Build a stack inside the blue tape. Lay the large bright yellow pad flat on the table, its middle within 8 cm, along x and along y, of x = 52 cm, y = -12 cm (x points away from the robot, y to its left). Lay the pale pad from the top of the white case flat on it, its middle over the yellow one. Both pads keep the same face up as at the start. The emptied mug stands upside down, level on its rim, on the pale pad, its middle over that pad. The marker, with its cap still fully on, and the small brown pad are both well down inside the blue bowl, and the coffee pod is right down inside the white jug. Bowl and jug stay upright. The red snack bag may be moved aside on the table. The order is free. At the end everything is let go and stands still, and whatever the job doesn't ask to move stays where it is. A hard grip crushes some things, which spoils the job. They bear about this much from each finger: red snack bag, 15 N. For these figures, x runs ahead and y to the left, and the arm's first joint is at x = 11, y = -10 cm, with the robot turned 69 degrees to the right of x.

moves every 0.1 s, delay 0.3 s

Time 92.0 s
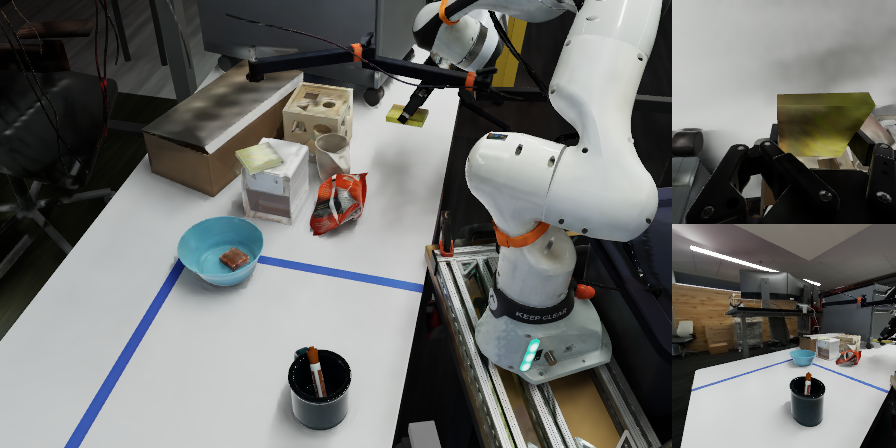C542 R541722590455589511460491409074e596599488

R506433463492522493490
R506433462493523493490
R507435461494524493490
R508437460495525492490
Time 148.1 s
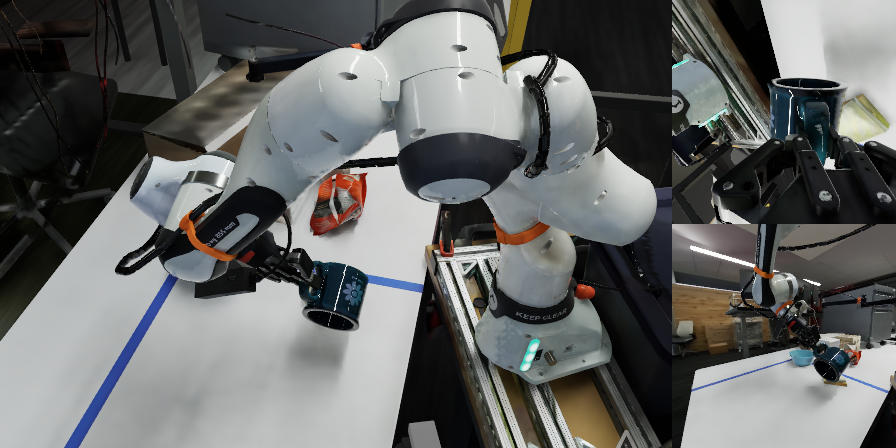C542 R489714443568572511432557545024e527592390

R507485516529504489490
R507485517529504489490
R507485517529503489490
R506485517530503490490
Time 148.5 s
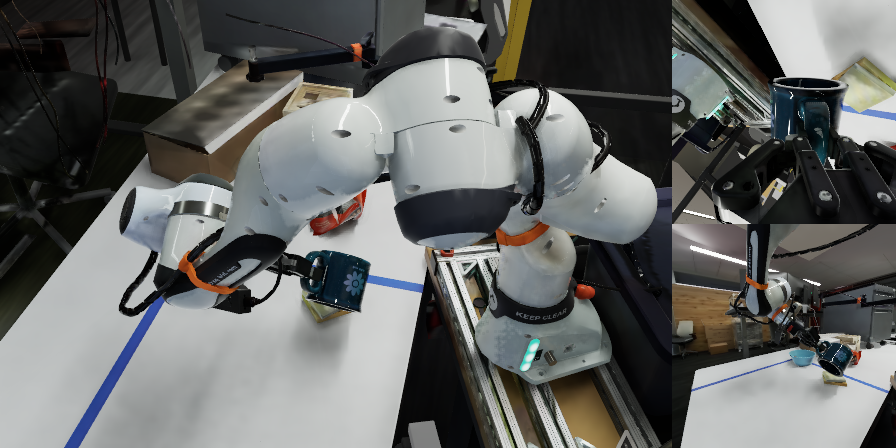C542 R490713448573562527437548561024e525600382

R506485517530502490490
R506486516530502490490e491543483
R506486516530501489490e491544485
R506487515529501490490
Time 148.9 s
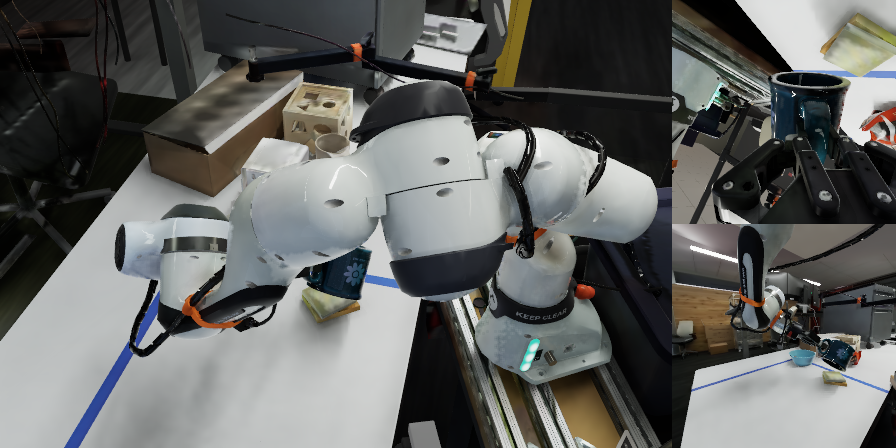C542 R490712454577548542440533573024e523611375

R506488516529501490490
R505489517529500490490
R505493512523501491490
R505498507517502493490
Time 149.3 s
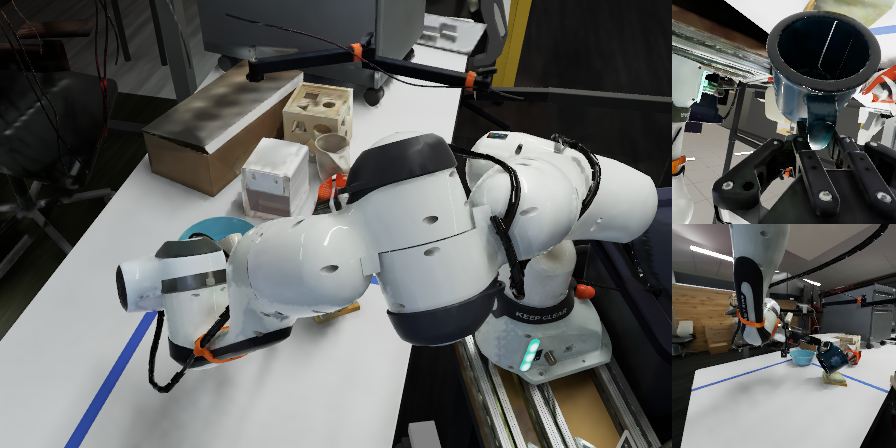C542 R491711459579530554440516578024e521623370

R505499502511503495490
R504498500508504496490
R505498499506504497490
R506499498505505497490
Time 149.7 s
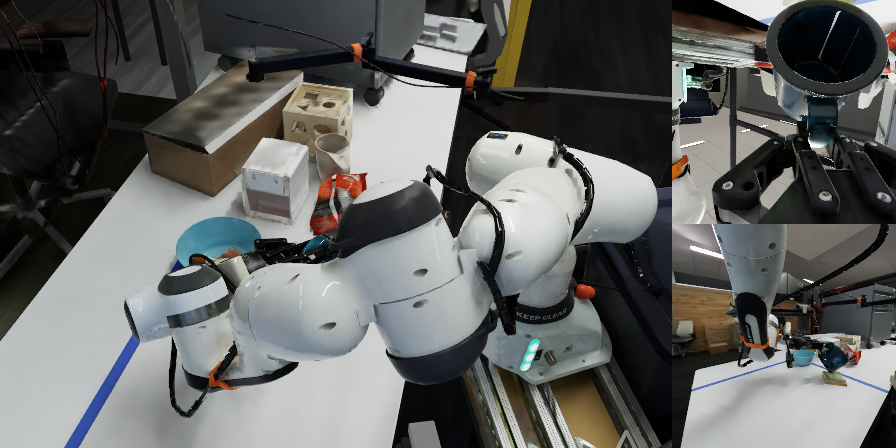C542 R491712463578514561438503578024e520634368

R507499498505505497490
R507496498504505498490
R507494497503505498490
R507494497503505498490
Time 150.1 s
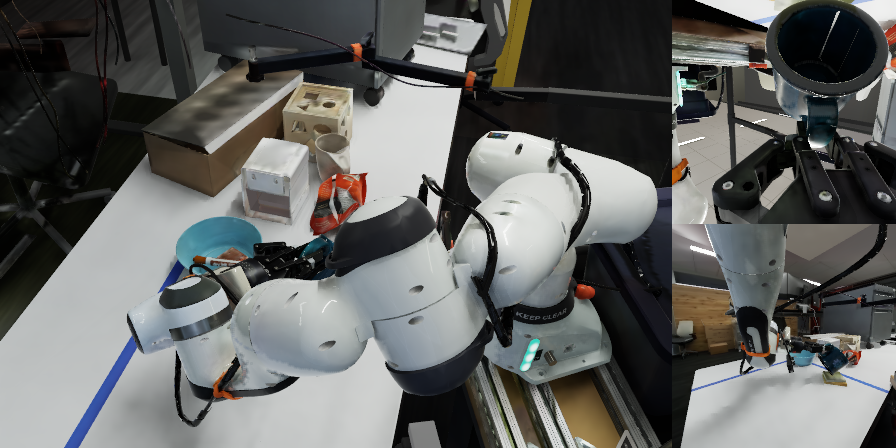C542 R490714464577510563437501577024e519639367

R507493497502505498490
R507493497502505498490
R507493497502505498490
R506494498502505499490
R504495499501503499490
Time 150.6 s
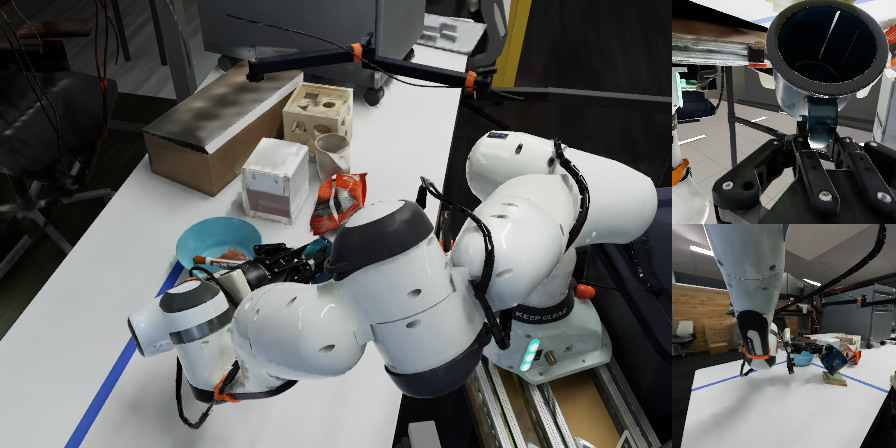C542 R490715464577509563437500578024e519640368

R502497499
R501498499
R501499498
hold
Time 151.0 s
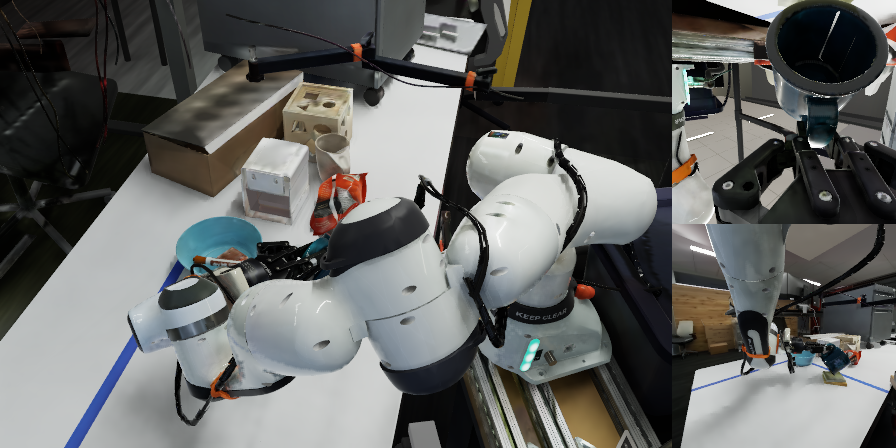C542 R492714464580507560440499580024e518640369

hold
hold
hold
hold
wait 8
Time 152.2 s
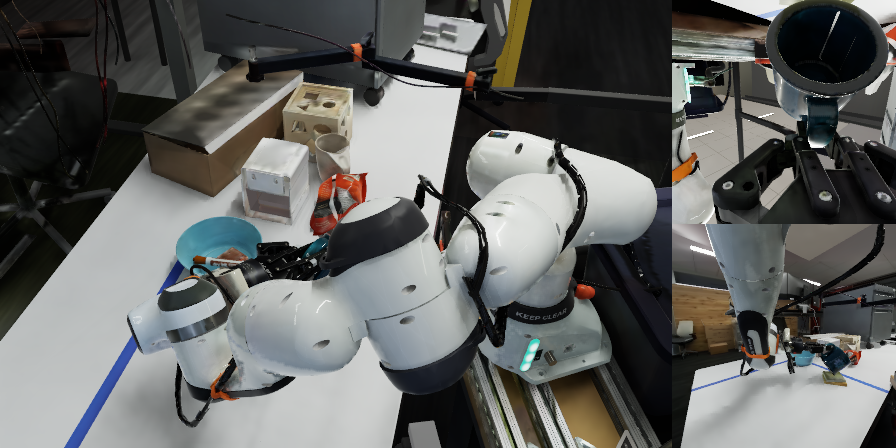C542 R492713463580507560440500580024e518640369

hold
hold
hold
hold
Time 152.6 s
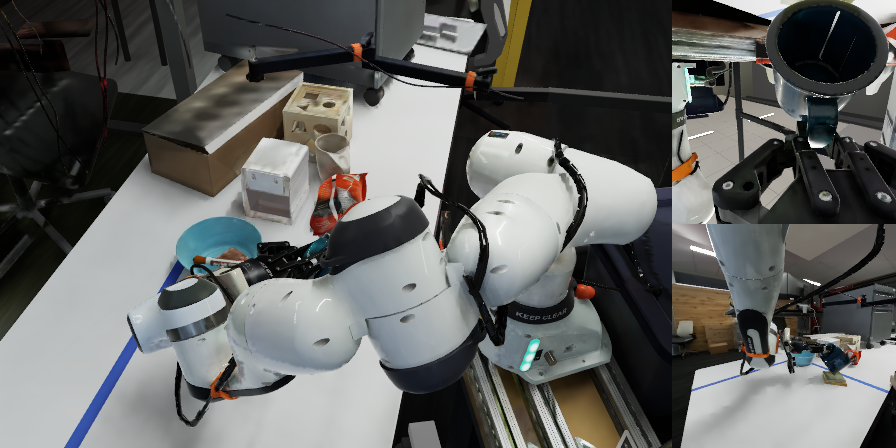C542 R492713463580507559440500580024e518639369

hold
R501497502
R503494504
R506493506
R508494507
R509496508
R509497509
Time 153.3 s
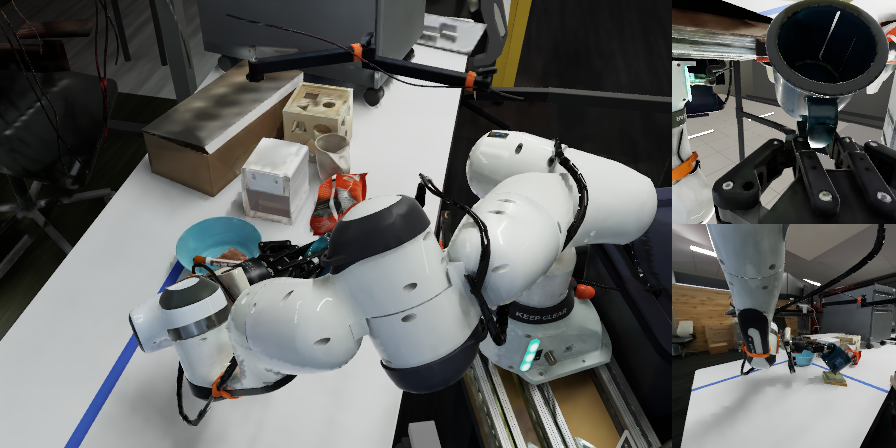C542 R493712463580506559441500580024e518639368

R508499510500499502490
R508499511
R508500511
R508501511
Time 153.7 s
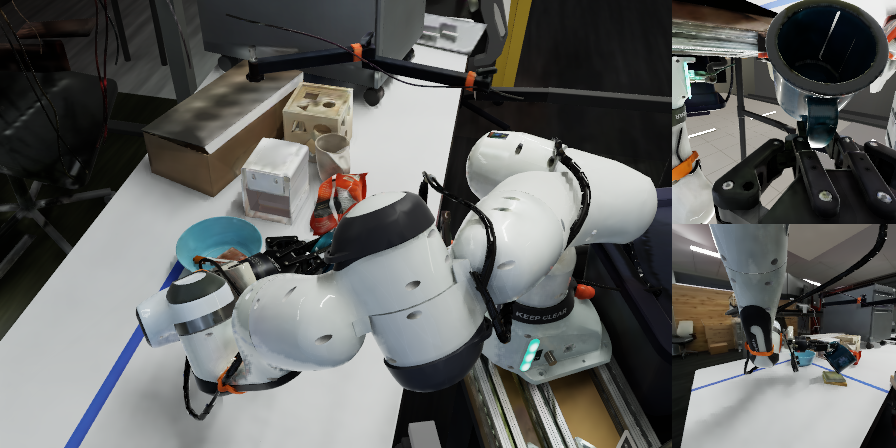C542 R496711465581506558441500581024e519637368

R508502510
R508503510
R508504509
R508506509
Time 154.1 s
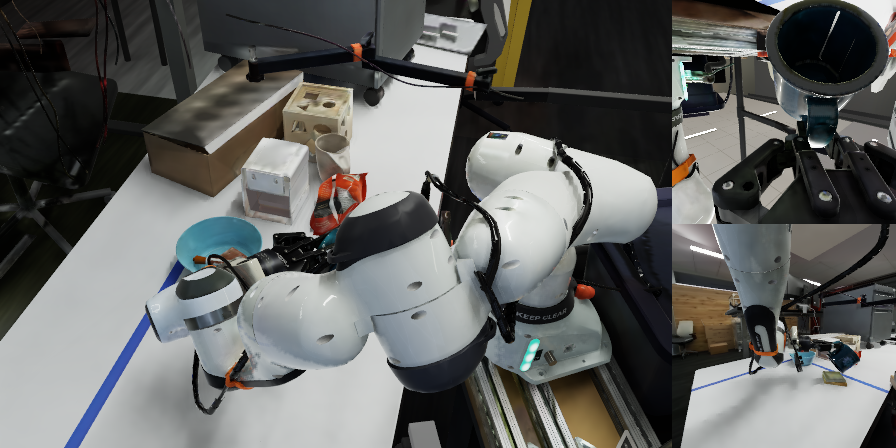C542 R499711467581506558442499581024e520637367

R507508508
R507510508
R504512505
R501513503500499503490
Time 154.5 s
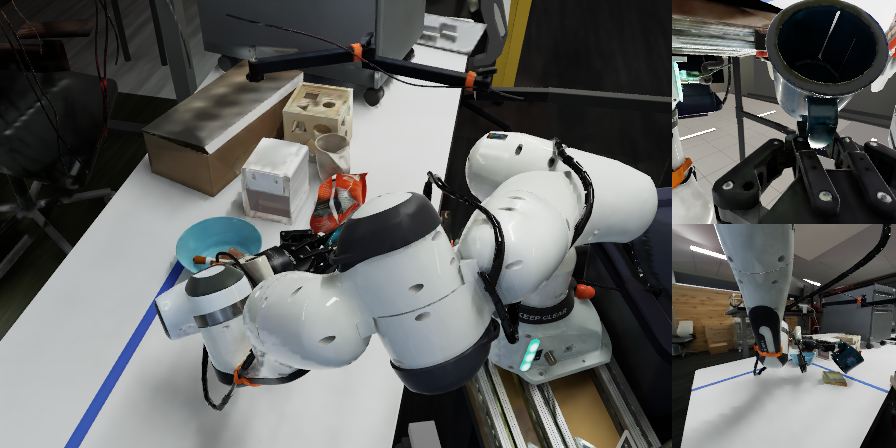C542 R502711469581505559441499581024e520637367

R496513499499499504490
R492512497499500504490
R489512495498500504490
R487512494498500504490
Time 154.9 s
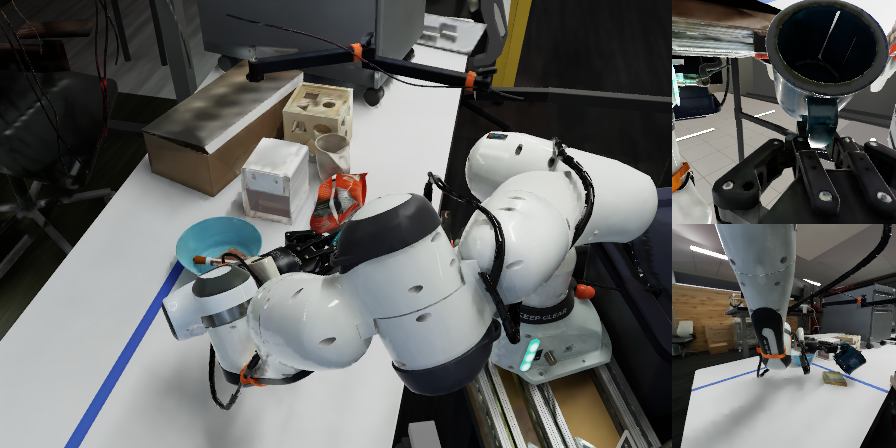C542 R504713470580505559441499580024e520637366

R486513493498501504490
R486513493498501504490
R487513492498502504490
R487513492498502504490
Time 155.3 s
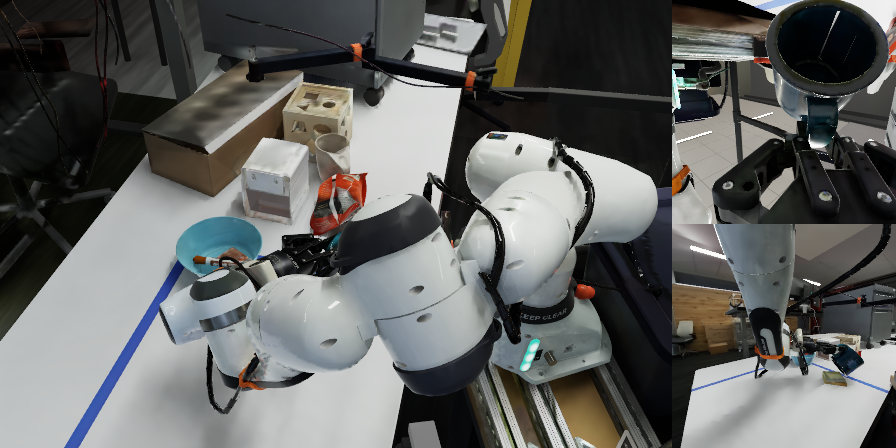C542 R502714469579506561439499580024e521637366

R488514492498503504490
R486516492498503504490
R485518491498503504490
R484520490497503504490
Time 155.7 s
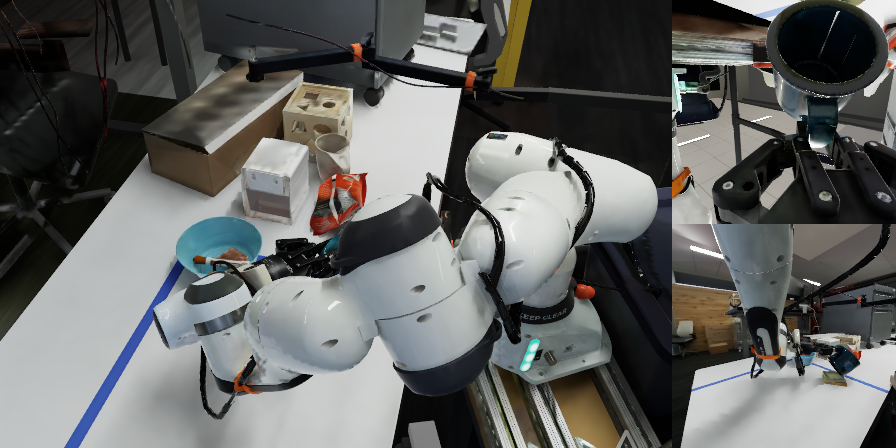C542 R500715467579508561438499579024e521637366

R485522490497503504490
R485524490497503505490
R485526491497503505490
R484528491496502505490
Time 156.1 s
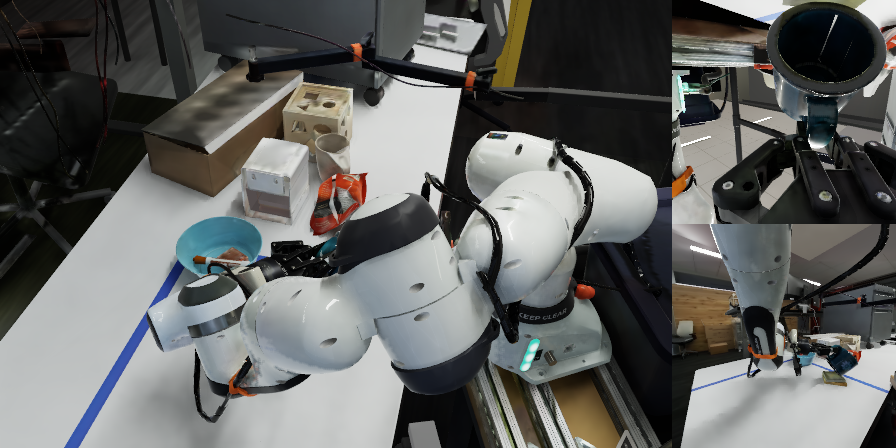C542 R497715466579509561439498579024e520637367

R484530491496502505490
R484531491496502505490
R485533491496502505490
R486534492496503505490
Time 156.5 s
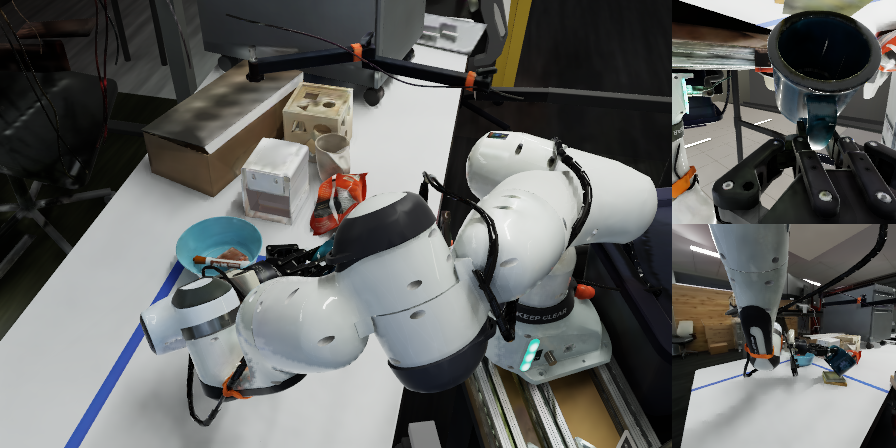C542 R495716464579510561439498579024e519637367

R486536493496503505490
R487537493496503505490
R488538494497503504490
R489539495497502504490
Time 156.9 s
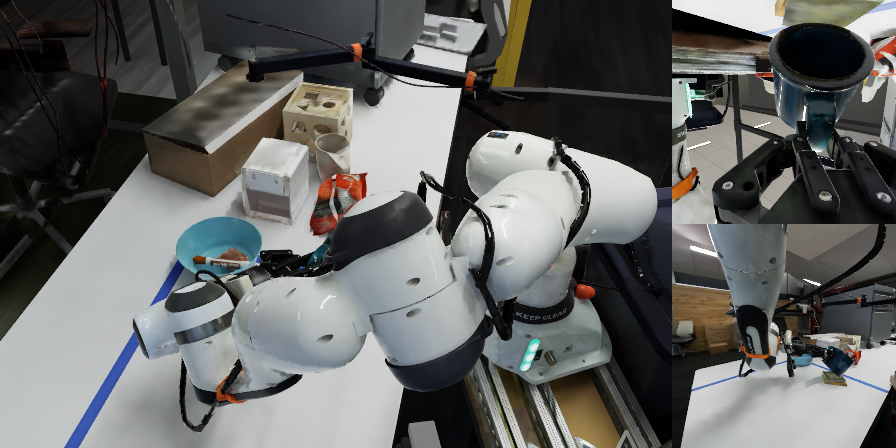C542 R493718462578513561439498579024e519637368

R490540496497502504490
R491541496496502504490
R492542497496503504490
R493543498496503504490
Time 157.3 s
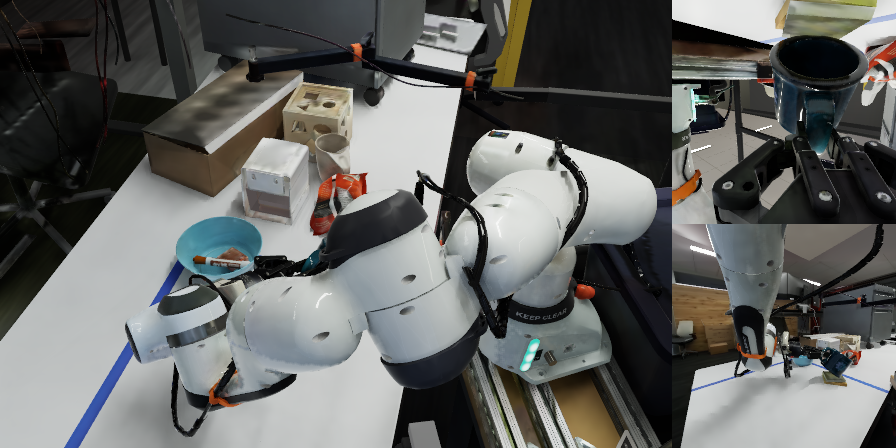C542 R490720460578515561439498579024e517638369

R494543499497503504490
R496543500497503504490
R497542501497503503490
R498542502497503503490
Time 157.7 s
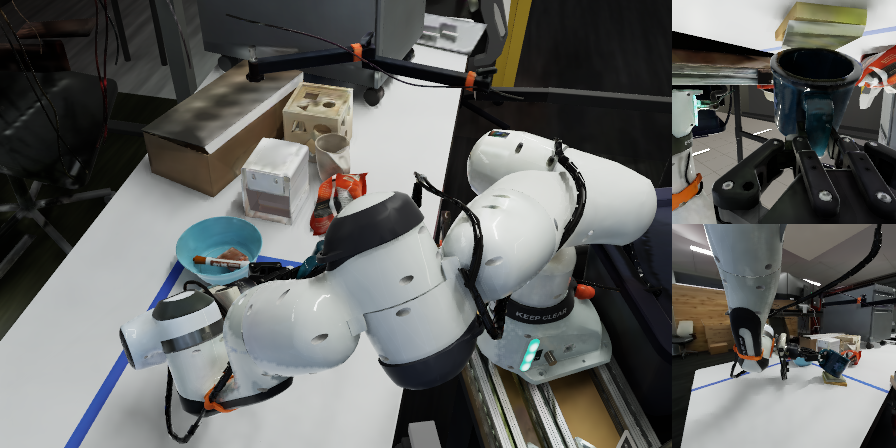C542 R487723458577517561438498579024e517639370

R499542502497503503490
R499540503497503503490e488520512
R500537503497503502490e489518511
R500534504497503502490
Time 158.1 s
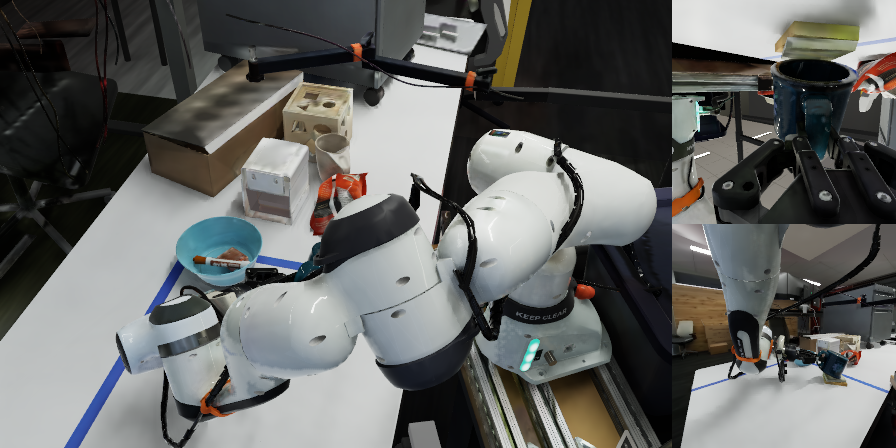C542 R486726457577518561438497579024e516640370

R500530504497502502490
R500528504497502502490
R500527504497502502490
R500526504497502502490
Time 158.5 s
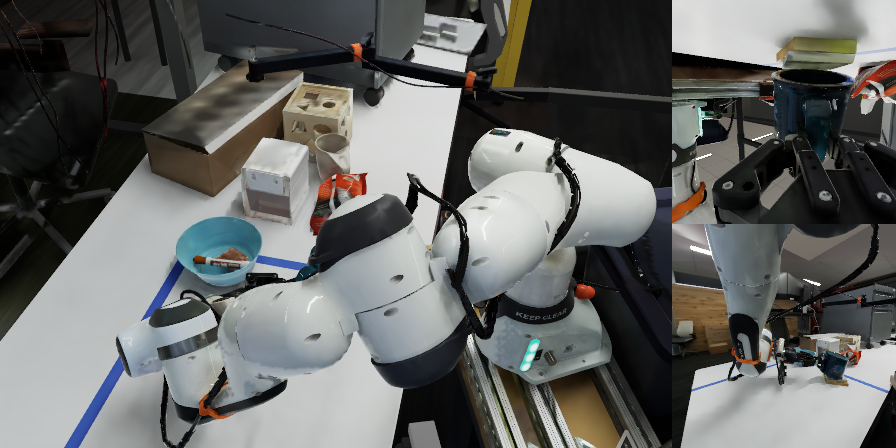C542 R486729457578519560439497579024e514641372

R500524504498501502490
R500518504
R499510503
R498503501
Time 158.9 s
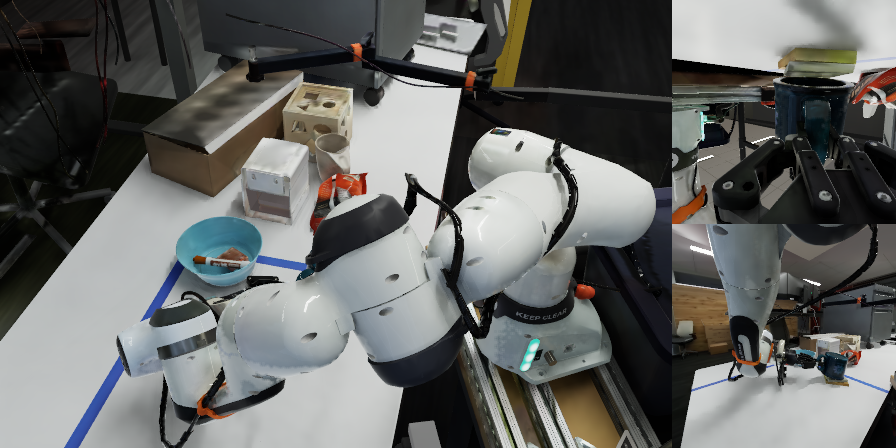C542 R486732457578521559441498580024e514642373

R497498500
R497495499
R497495499
R497495499
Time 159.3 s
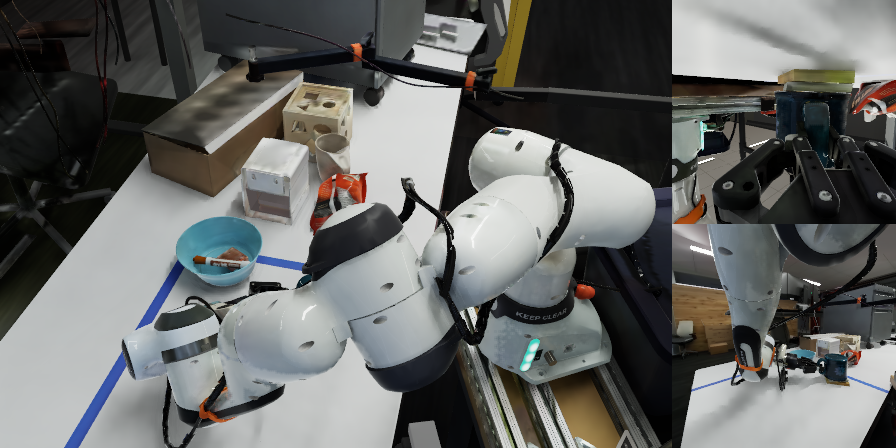C542 R486737458579521558441498581024e513646373

R497495499500500500526
R497495499500500500526
R498495499500500500526
R500496499500500499517
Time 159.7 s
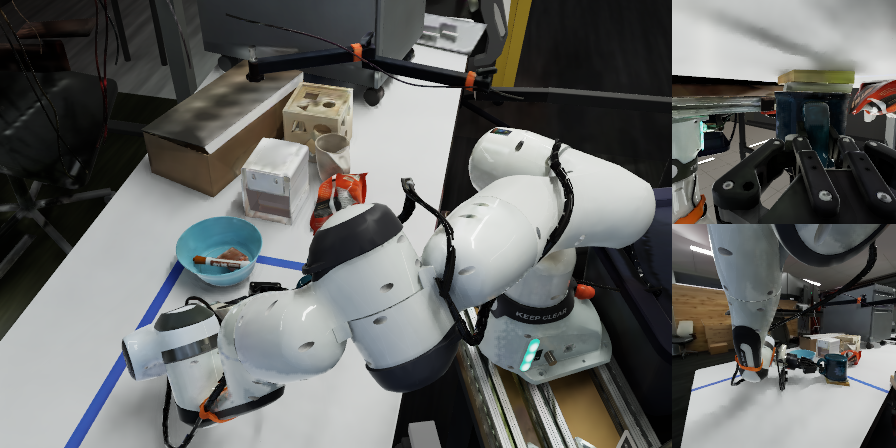C542 R486737458578521558441498581024e513646373

R503497498499500499508
R504498498
R504498498
R504498498
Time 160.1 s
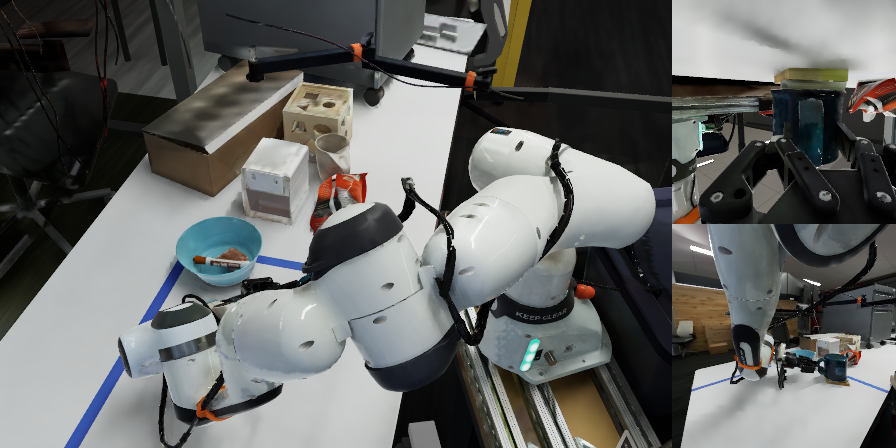C542 R485736458578522559441497580050e513646374

R504498498
R504498499
R503498499
R502499500
R494491495
R487482490
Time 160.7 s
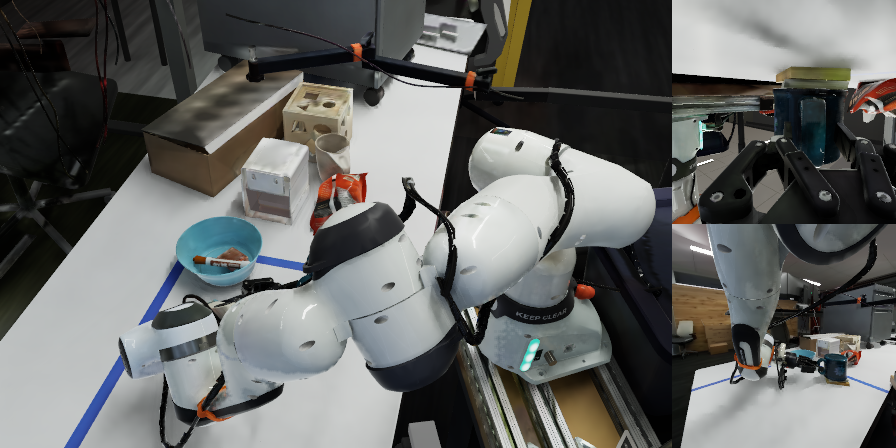C542 R485736458578522558441498580050e513645373

R481475485
R476470482
R475468483
R476467485
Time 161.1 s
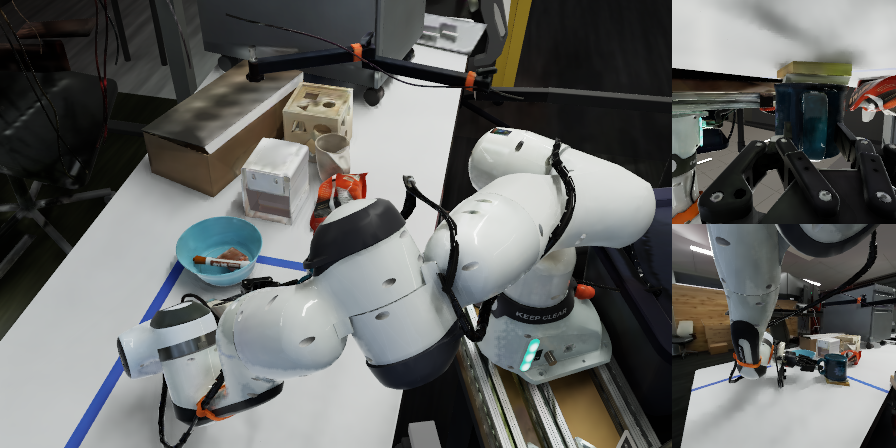C542 R485734457578522559440498580050e513643373

R479466487
R480466488
R486476491
R491487494
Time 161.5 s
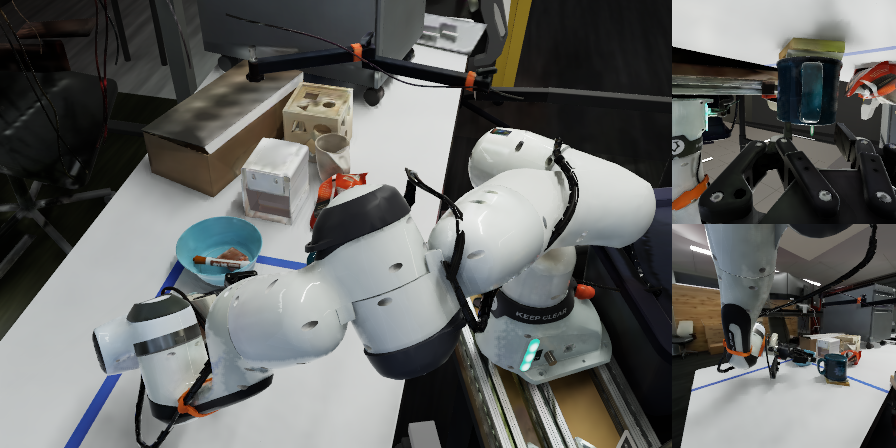C542 R478724452578523559440498580050e513639373

R495495497
R496498498
R497499499
R496499499
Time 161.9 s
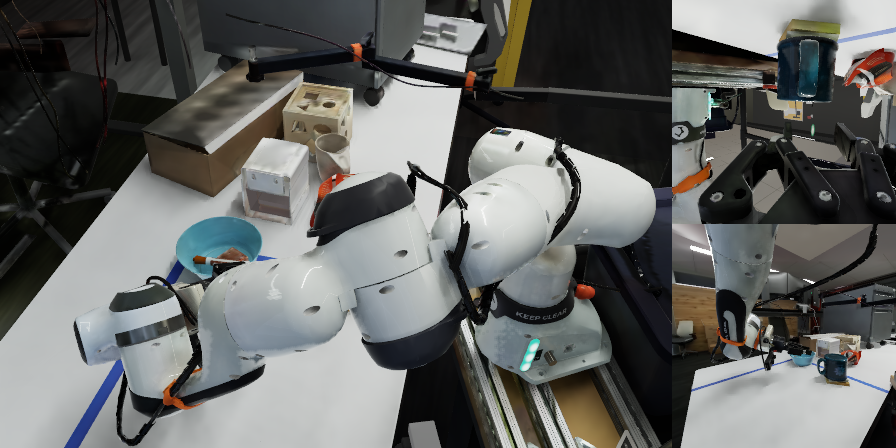C542 R475717449578523558441499580050e513636374

R496500499
R496500500
R497501502
R498502503
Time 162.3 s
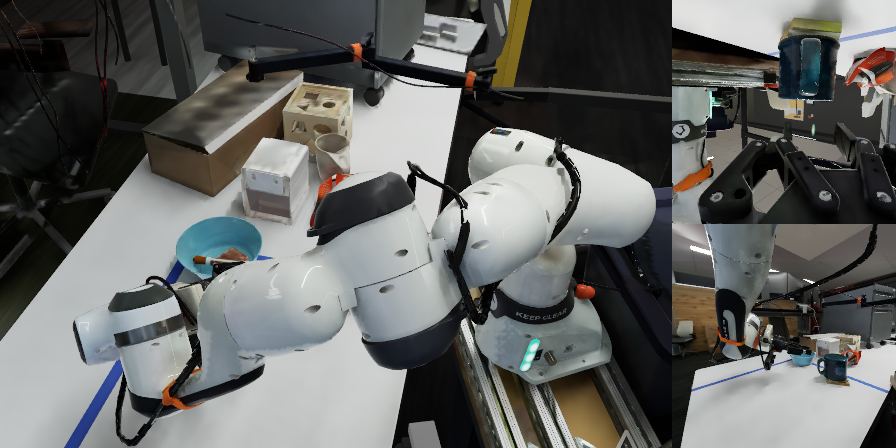C542 R475717449578523558441499581050e513636374

R499502503
R499502501
hold
hold
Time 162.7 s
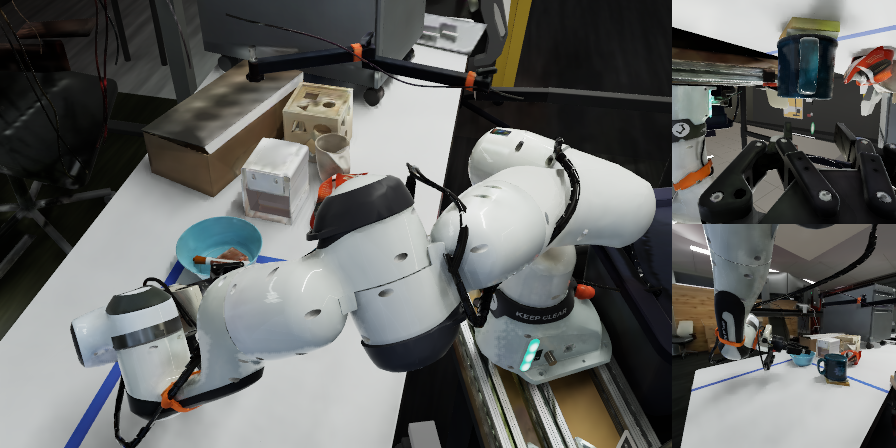C542 R474716449578522558440498580050e513637374

hold
hold
hold
R501501499
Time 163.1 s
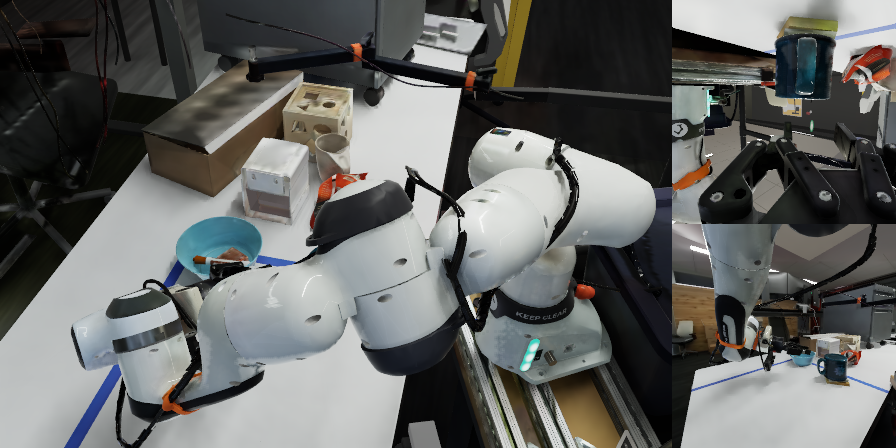C542 R474717449578521559440498580050e513638374

R502501499
R502501499
hold
hold
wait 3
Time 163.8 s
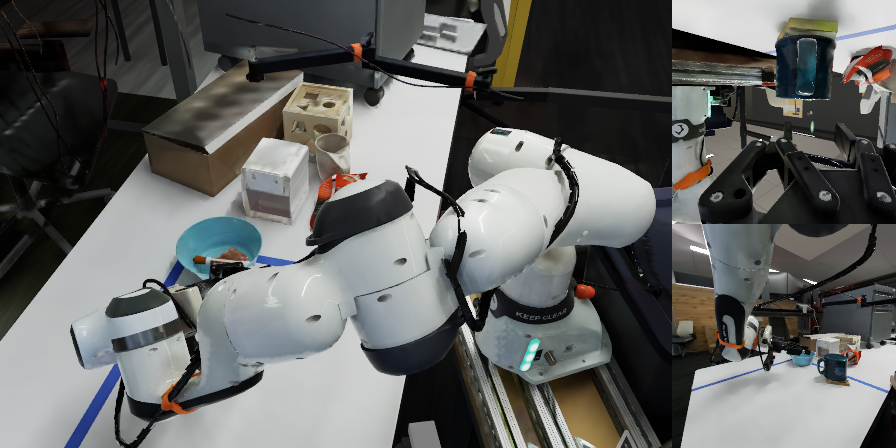C542 R474717449578521559440498580050e513638374

hold
hold
hold
hold
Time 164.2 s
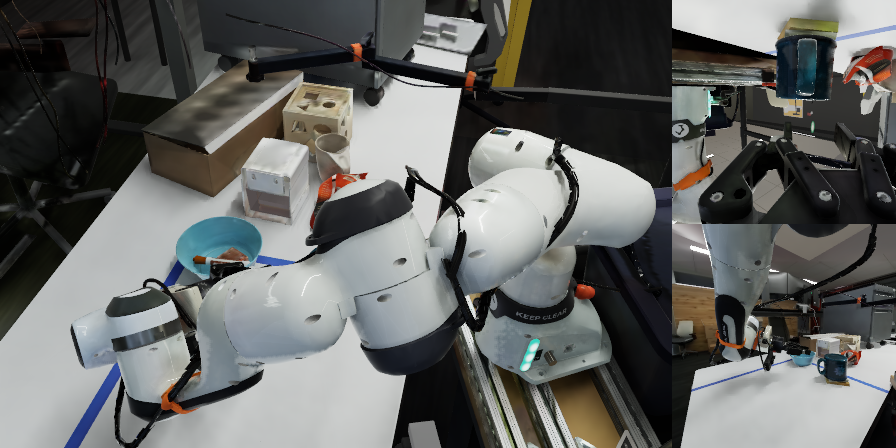C542 R474717449578522559440498580050e513638374

done
